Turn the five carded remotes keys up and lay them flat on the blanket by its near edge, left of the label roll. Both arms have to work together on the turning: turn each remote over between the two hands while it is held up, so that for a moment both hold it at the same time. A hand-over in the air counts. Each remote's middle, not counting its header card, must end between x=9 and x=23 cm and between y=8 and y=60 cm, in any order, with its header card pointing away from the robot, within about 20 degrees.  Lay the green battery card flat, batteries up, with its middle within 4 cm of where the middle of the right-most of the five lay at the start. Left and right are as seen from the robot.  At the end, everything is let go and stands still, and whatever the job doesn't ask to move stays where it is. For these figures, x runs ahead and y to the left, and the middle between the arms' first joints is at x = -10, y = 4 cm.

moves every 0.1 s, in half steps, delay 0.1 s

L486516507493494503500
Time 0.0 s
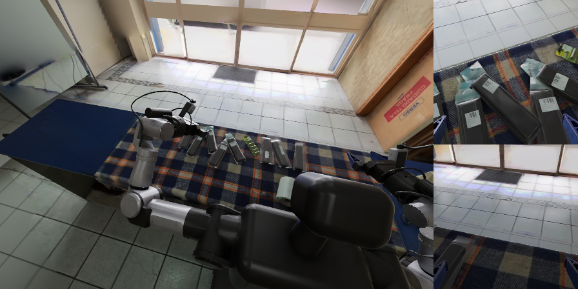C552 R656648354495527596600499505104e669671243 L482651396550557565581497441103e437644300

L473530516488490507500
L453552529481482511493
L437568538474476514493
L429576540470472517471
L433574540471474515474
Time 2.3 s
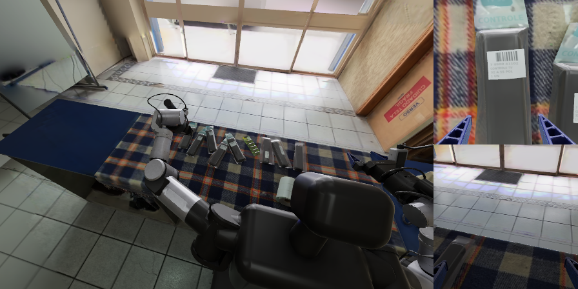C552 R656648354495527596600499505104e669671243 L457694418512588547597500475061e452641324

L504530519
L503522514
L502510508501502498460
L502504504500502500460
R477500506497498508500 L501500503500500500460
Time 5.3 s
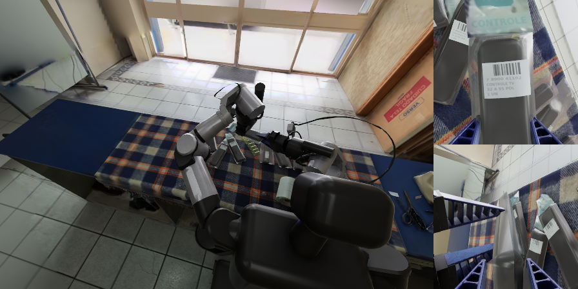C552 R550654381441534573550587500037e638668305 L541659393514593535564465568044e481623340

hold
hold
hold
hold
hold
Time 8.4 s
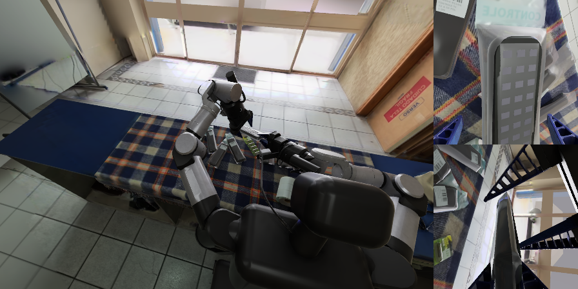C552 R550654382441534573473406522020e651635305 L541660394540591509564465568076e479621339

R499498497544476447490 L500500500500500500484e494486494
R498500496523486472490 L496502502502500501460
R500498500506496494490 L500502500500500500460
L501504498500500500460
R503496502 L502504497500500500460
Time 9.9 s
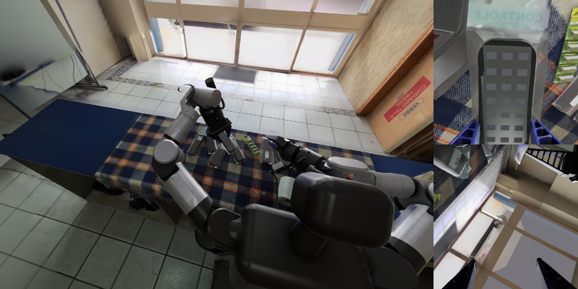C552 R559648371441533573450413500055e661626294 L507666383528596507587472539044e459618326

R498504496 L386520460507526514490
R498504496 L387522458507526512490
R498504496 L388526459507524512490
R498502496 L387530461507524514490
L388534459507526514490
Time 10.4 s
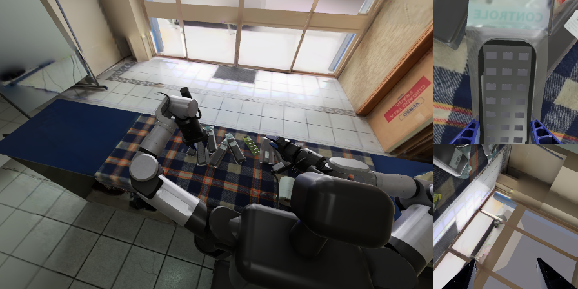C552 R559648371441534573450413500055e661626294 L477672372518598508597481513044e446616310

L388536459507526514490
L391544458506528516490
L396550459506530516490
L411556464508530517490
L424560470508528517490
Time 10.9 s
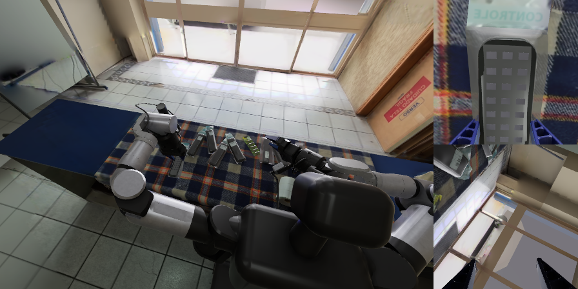C552 R559649371441534573450413500055e661626294 L447685362505599513598497480044e440612294

L449560476503516509490
L464556482
L482544491
L492534495
L498520499500500500515
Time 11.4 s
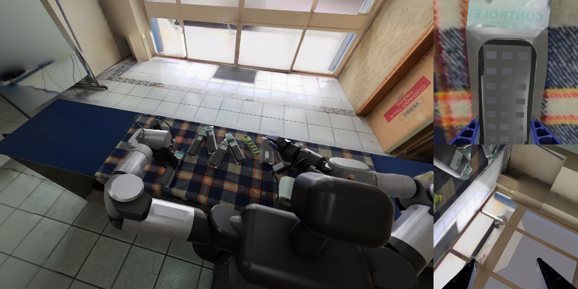C552 R559649371441534573450413500055e661626294 L441696359503599514597500476044e440611289

L499508497500500500515
L500502500500500500512
hold
hold
hold
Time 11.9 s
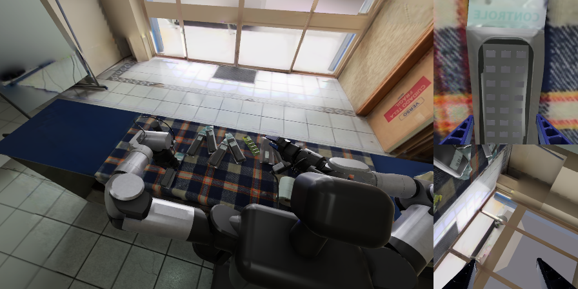C552 R559649371441534573450413500055e661626294 L441697359503599513597500476057e440611290

L499476502
L502452504
L520426535507504497500
L535414556512508496500
L557440582515512495500
L566468597515512495500
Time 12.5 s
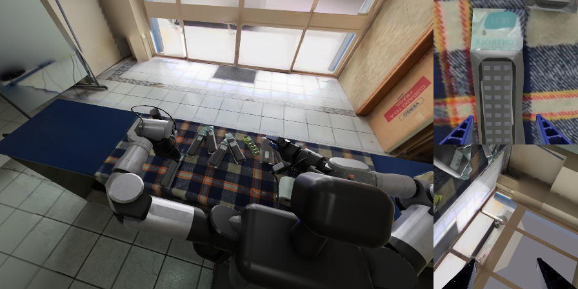C552 R559649371441534573450413500055e661626294 L450682372506598520595500470057e441613297

L574488600513512494500
L571496600515510495500
L567498596513510494500
L563494591512510496500
L545488567509506497500
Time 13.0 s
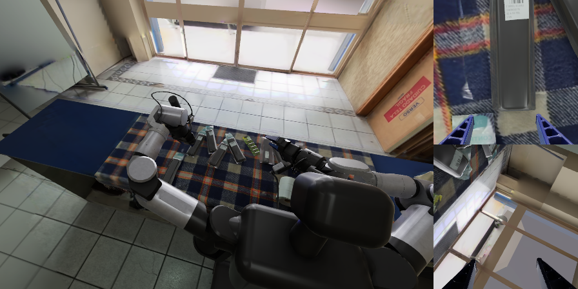C552 R559649371441534573450413500055e661626294 L465681394512595529592500461057e446618311

L533484545508504495500
L514490523e508514517
L506496509e502512508
hold
hold
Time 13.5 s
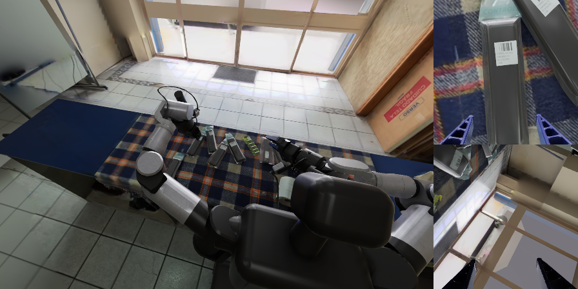C552 R559649371441534573450413500055e661626294 L470679400514594532591500460057e449622318

hold
L503518507
L506538513
L508556517
L509564520
L506560516
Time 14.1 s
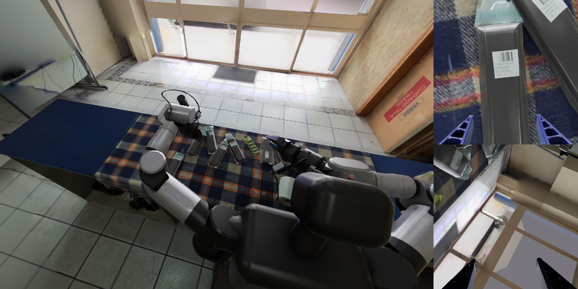C552 R559649371441534573450413500055e661626294 L472690404514594532591500459057e450624320

L504550512
L502536511
L502526508
L500514504500500500460
L499506502500500500460
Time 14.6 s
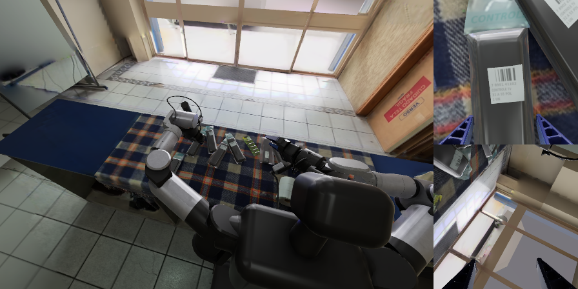C552 R559649371441534573450413500055e661626294 L472698406514594532591500459042e452628323

L500502500500500500460
L500504500500500500460
L504474500500500500460
L507444497499502502460
L530410498497484493490
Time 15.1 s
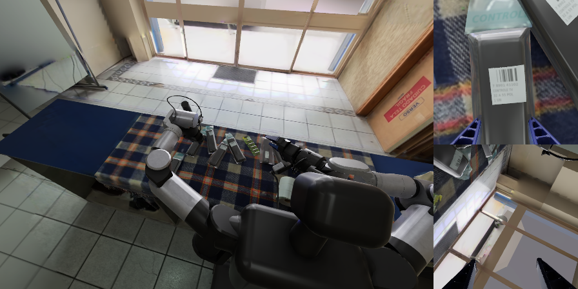C552 R559649371441534573450413500055e661626294 L473694405514594530591500459041e453627324

L549394494493464486490
L577404488490458482490
L592420483491454480490
L610438478490454479490
L621448475489454481490e531496525
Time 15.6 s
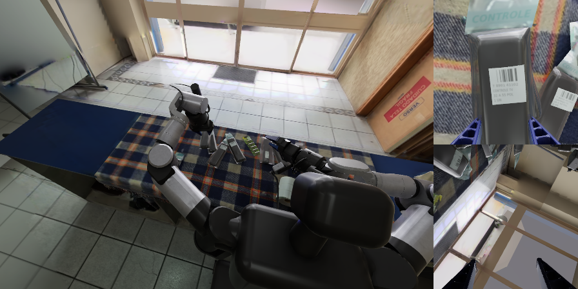C552 R559649371441534573450413500055e661626294 L496671400517595527598480507041e460621328

L627460473489454481490e536500528
L632466473490454479490
L626472474489454481490
L622474477489454481490
R487508516 L605476482489456481490
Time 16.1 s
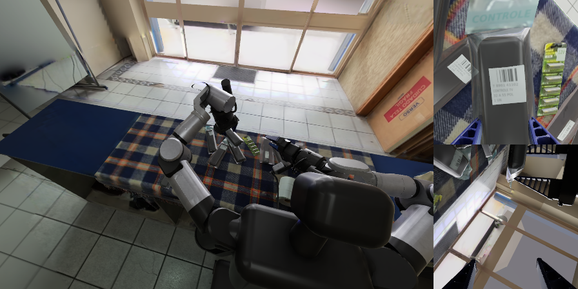C552 R558649371441534573451413500055e659627296 L528664394523594525578467554041e470620334

R475514531 L591474488489458481490
R473522542 L565474495493472488490
R472524546 L546476499497488493490
R478520538498502499483 L521486501499494497490
R484514528500500500483 L506494502
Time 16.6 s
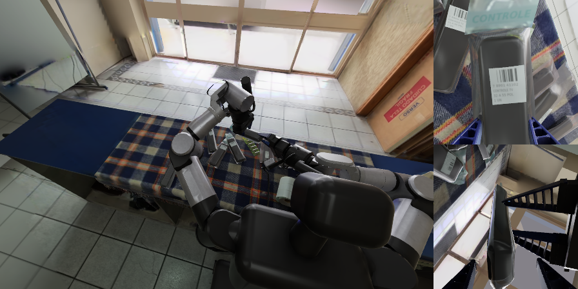C552 R550653380440534573451413500043e654630302 L541660393526593524564464568041e477619337

R495506516500500500491
R501506506
R502504504
R502502504
hold
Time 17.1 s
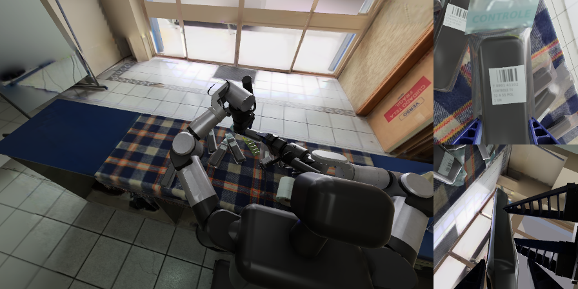C552 R550653381440534573451413500038e652631303 L541659393526593525564464568041e477618337

hold
hold
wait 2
R499502502500500500461
R498502503500500500461
R497500501500500500477
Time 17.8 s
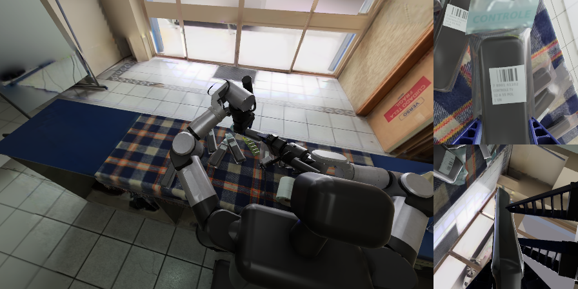C552 R550654382441534573451413501021e652632303 L541659393526593525564464568041e477618337

R498498499500500500480
R498498499500500500480
R498498499502500501480
L501500498500500500536
L499498497500500500536
L498498499497502498530
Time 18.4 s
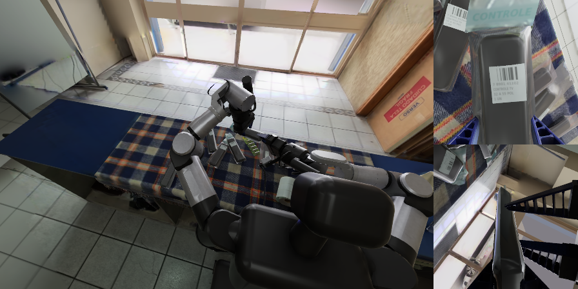C552 R550654382441534573451413500021e652633304 L541659393526593524564465568070e477618337

L496500502494502494511
R500500500481510521490 L498502503490504489500e497496498
R500500500465520544490 L496502502485506486500e500498500
R501500503450530563490 L490500508487502487500
R502502504438536574490 L495504504489502488500
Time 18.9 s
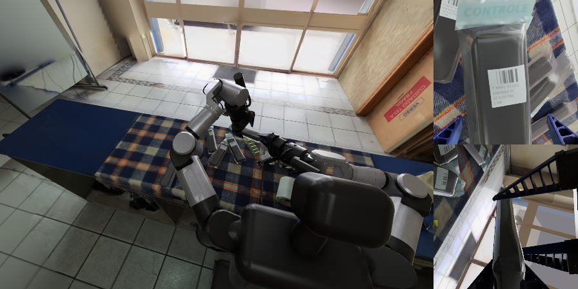C552 R549654381441534573481406528021e650638305 L541659393536592515563464569076e477618337

R502498504434538581490 L497504501491504492500
R503498502431540584490 L497502501493502493500
R503500502431540584490
R502498504432540583490
R504498505432540583490
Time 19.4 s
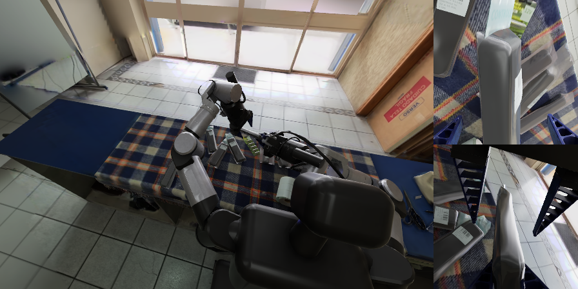C552 R549654381441535573560459569021e644653307 L541659393540591510562464570076e478619338

R503500502431540584490
R503502502431540584490 Le500488496
R503502502431540584490 Le500486496
R503502502434538581490 L495500504
R503502502435538579490
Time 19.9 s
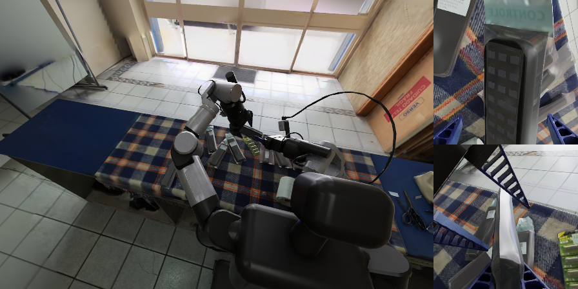C552 R549654381440535572571565528021e634668306 L541660393541591510562465570076e478618338

R504500505446532565490 L500500500500500500484
R503502502456524553490 L500500500500500500484
R503502502477514528490 L500500500500500500460
R503502502496504507490e516494498 L500500500500500500460
Re523486501 L500500500500500500460
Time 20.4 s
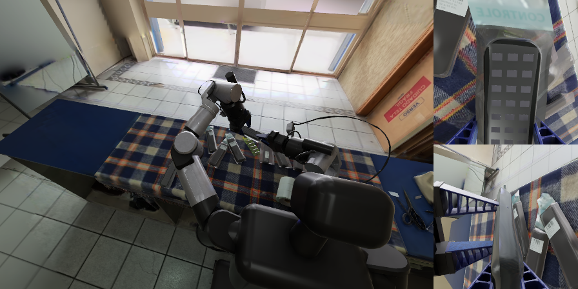C552 R549654381440534572549587499021e628675305 L541660394541591510562464570041e478618338

R505500503 L499502497499502502460
R505500503501502498536 L499504497499502502460
R505500503501502498536 L499504497499500502460
R513494487501500498528 L480508494502504501490e482492491
R522488474500500500508 L457512489502508504490e466494483
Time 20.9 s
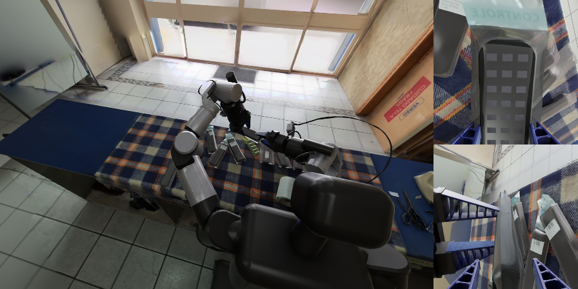C552 R551653381441534573550587500055e632674304 L539661392540591509564465568041e475618336

R530484460 L421516475507522512490
R538480453 L402522460511536516490
R531482463e534492488 L392522454510536518490
R522488474 L391522451510536518490
R510496485 L391522451508534517490
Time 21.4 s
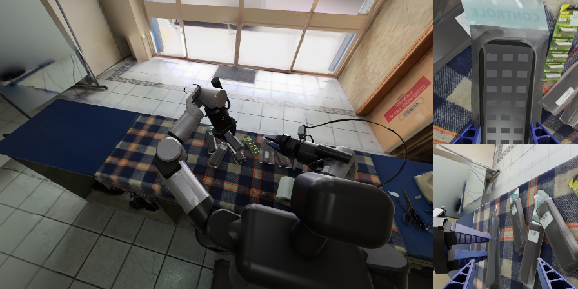C552 R558648372441534573549587500055e637673302 L514666382529595507585471543041e461617327

R502500494 L392524449508532517490
R499504497 L393526448509530515490
R499504497 L393528448509530515490
L393534448509532515490
L393538448508532517490
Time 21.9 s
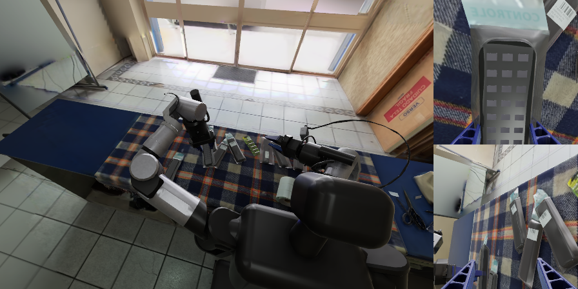C552 R559648371441534573549587500055e639673301 L485673369518598508598481512041e447615309

L398546448509534520490
L404554450510536518490
L419560455508536517490
L433562464508534517490
L457562475503518509490
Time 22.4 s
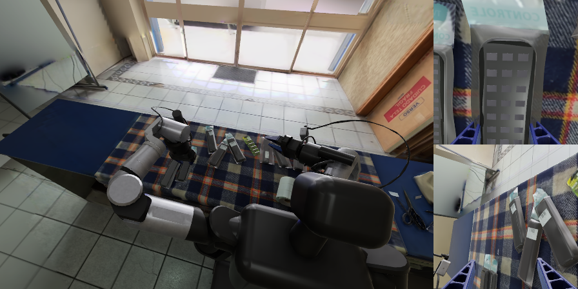C552 R559649371441534573549587499055e639673301 L461686358505599514597498477041e440612291

L473560480
L485546490
L492534495
L497518498502502501515
L498508499499502502515
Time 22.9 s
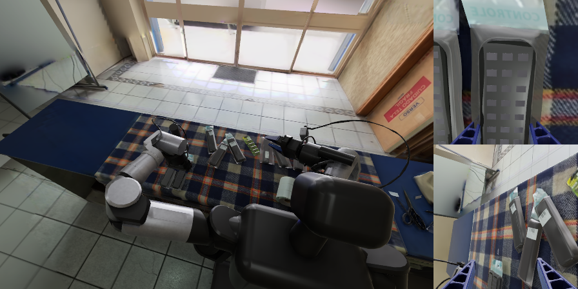C552 R559649371441534573549587499055e639673301 L458697355504599514597500476048e439611288

L499502502499500502512e504492505
hold
hold
hold
hold
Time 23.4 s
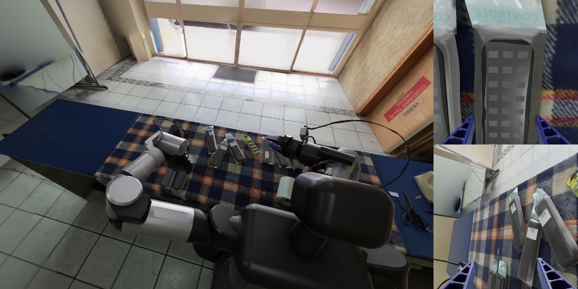C552 R559649371441534573549587499055e639673301 L458697355503599514597500476054e440610288

hold
L501476503
L503452507
L522430536508492498500
L539420558511486498500
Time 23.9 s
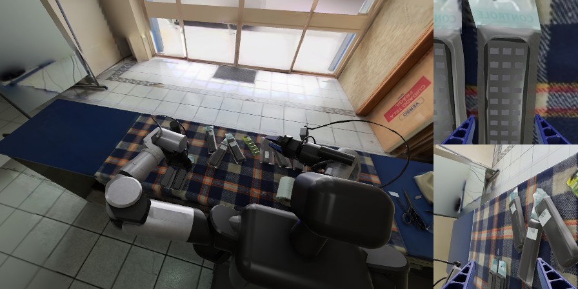C552 R559649371441534573549587499055e639673301 L459689357503599515598500479054e440611291

L557442582513484499500
L566466597514482500500
L573484597511486498500
L572492599511486498500
L569498599511484498500
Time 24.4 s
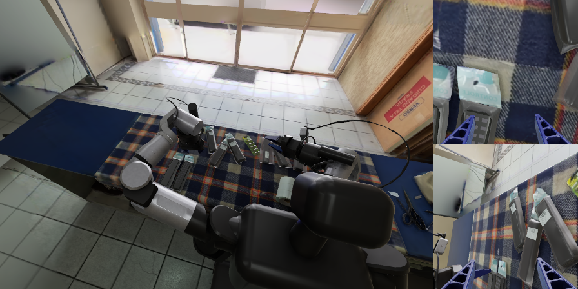C552 R559649371441534573549587499055e639673301 L475681381500597525600501495054e446617309

L570500598511484498500
L566496593510484499500
L563494586508486498500e565536576
L545492563507490497500e552528552
L531494541505492496500
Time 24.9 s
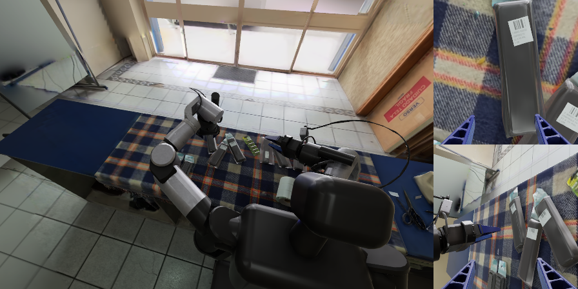C552 R559649371441534573549587499055e639673301 L492680404497594533600500508054e459624328

L512494522503494499500
L506498506
hold
hold
hold
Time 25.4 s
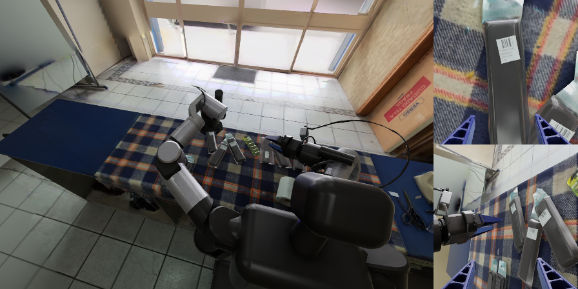C552 R559649371441534573549587499055e639673301 L493679407497594535599500510054e463626332

L500520507
L500540514
L498558518
L496566521
L495560518
L496550514
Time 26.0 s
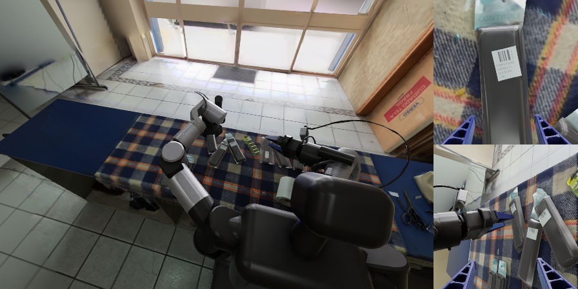C552 R559649371441534573549587499055e639673301 L493693412497594535599500510054e465630334

L497536512
L497528508
L498516503500498500460
L499508502500498500460
L500504500500500500460
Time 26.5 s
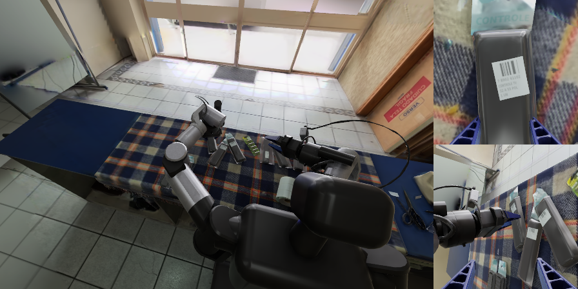C552 R559649371441534573549587499055e639673301 L493698414496594535599500511042e466633335

L500504500500500500460
L501480498500500500460
L503456499
L519416493498492492490
L530392486495482485490
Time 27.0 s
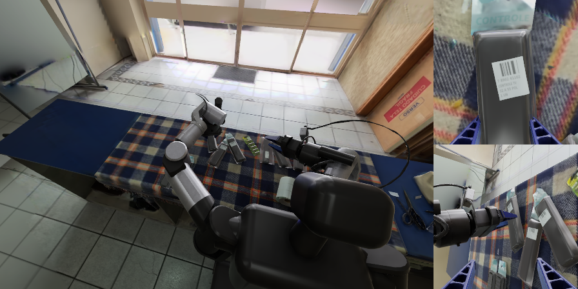C552 R559649371441534573549587499055e639673301 L494690412497595533599499514042e467630335

L554394475495474478490
L576408463494468472490
L591430454491468473490
L601446451491470473490
L608460451493470474490
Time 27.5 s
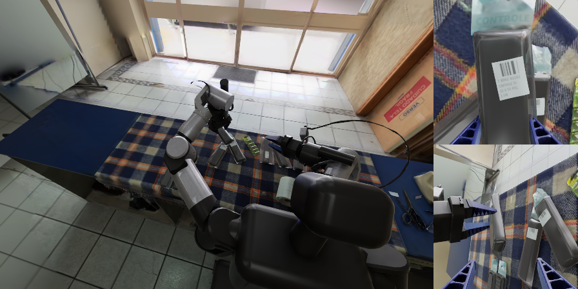C552 R559649371441534573549587499055e638673302 L516668401512596526585477547042e472623336

L610466452494468472490
R487506516 L607470460492470471490
R476514530 L598468470491472473490
R467518540 L570470483495482482490
R465520544 L547472494498492492490
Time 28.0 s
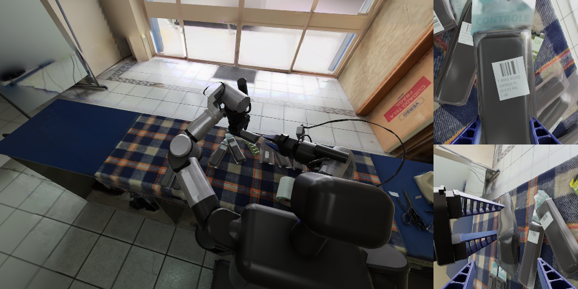C552 R555651376441534573549587499055e636673303 L538661393525594524565466568042e476621338

R471518534498500499484 L522484500
R478512524498500499484 L507492500e499482494
R489504514501500498492 Le493484493
R495502504 L496496502
hold
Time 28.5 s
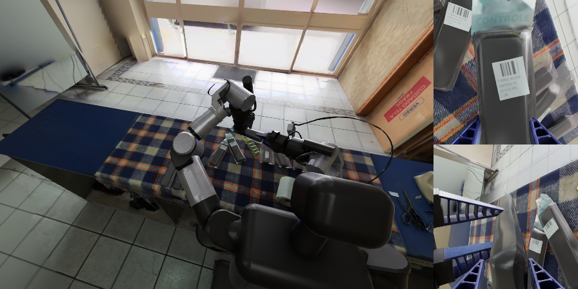C552 R550654381441535573550587499040e632673305 L541660393525594524564465569042e478619338

hold
hold
hold
hold
hold
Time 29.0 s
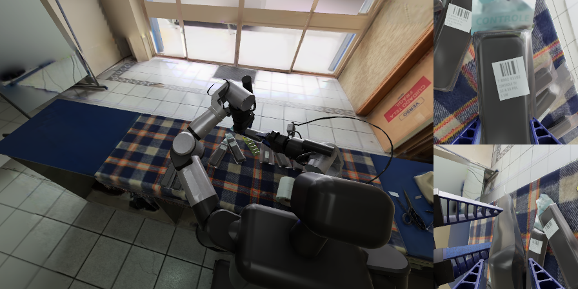C552 R550654381441535573550587499040e631673305 L541659393526594524564465569042e478619338

hold
R499500502500500500460
R498500503500500500460
R498500503500500500475
R499498502502500501477
R499498502502500501477
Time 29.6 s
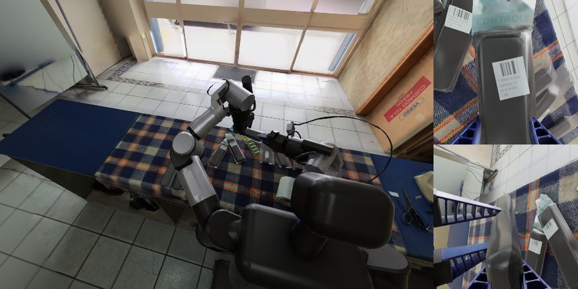C552 R550654382441535573550587499023e631673305 L541659393525594524563465569042e478618338

R500498500502500501477
L503500499500500500535
L501498498500500500535
L500500500498502496529
L496500502494504494509
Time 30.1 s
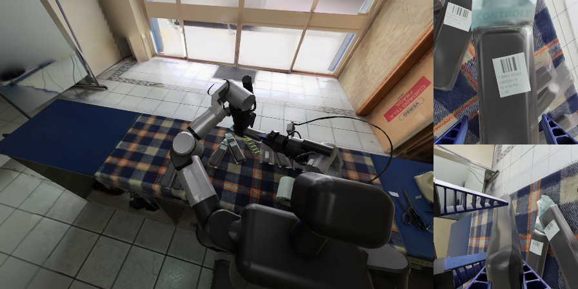C552 R550654382441534573550587500023e633671305 L541659393528593523564464568075e478618338

R500500500517488478490 L494502506492504490500e497496498
R500500500535478456490e531466508 L498502503487506487500e498496499
R503500502550472437490 L493502507489504488500
R502502501560466425490 L495502504489504488500
R498500499565462421490 L496504502489504491500
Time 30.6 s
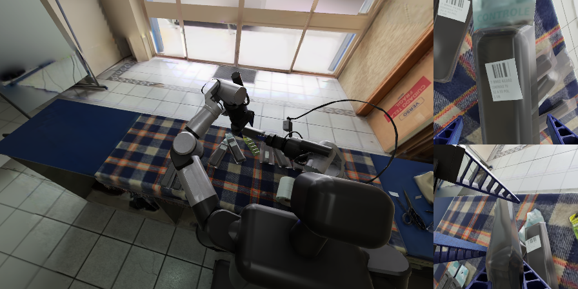C552 R550653382441534573579540546023e639663306 L541659393538592512564465568076e478619338

R499502497566462416490 L498502503493502493500
R501500498567462415490
R500498500569462416490
R502500501569462416490
R501502498569460416490
